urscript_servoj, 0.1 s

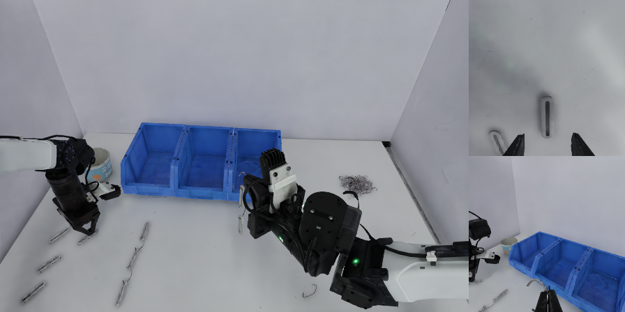R joints 64 88 49 38 31 0, 275 -26 296, 83 55 -1, 55 -83 1, 3. L joints -3 113 76 -53 0 38, 355 382 43, 0 1 -100, -65 -76 -1, 42. Camera -133 0 706, 76 1 -65, 2 -100 2
servoj([1.1208, 1.5306, 0.8499, 0.6678, 0.5351, -0.0075]) # right
rq_move(247) # right
servoj([-0.0544, 1.9688, 1.3268, -0.9263, -0.0038, 0.6571]) # left
rq_move(142) # left

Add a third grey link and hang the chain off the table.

rq_move(251) # right
servoj([-0.0515, 1.9700, 1.3270, -0.9398, -0.0017, 0.6546]) # left
